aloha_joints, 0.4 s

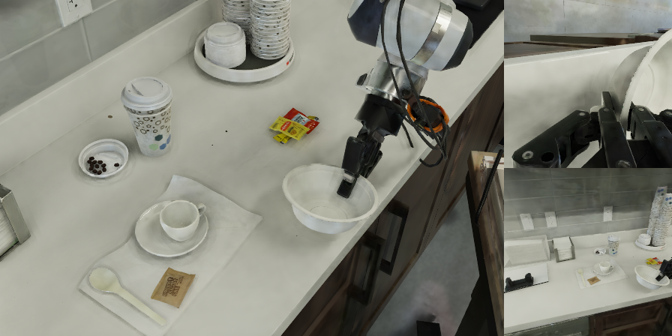R joints 0 0 -26 -160 71 132 -59, 357 -20 49, 31 64 -71, 35 62 71, 10. Camera 407 663 754, 12 -70 -70, -99 -16 0
[0.004, -0.005, -0.451, -2.792, 1.237, 2.308, -1.036, 0.12]

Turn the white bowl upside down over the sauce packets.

[-0.229, 0.155, -0.632, -2.657, 1.405, 1.586, -1.274, 0.12]
